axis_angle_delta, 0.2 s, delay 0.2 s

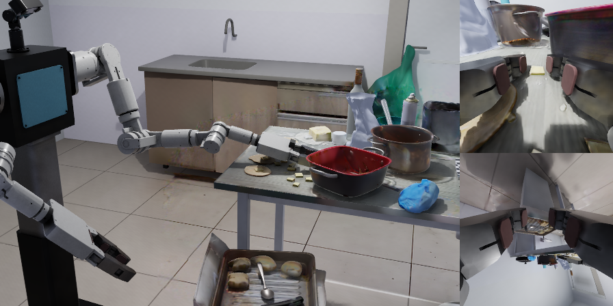R 554 -258 -63, 44 51 -74, -70 71 7, 58. L 931 574 19, 94 21 -25, 21 -98 -3, 54. Base. Head 20 57. Camera 1307 -1277 734, -37 86 -34, 92 39 0

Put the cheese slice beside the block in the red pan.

right position: 0.0 0.0 0.0; rotation: 0.97 -0.26 -0.01 0.1
left position: 0.0 0.0 -0.1; gripper: 3.1
base: 0.0 0.0 0.0
head: -0.1 -0.1
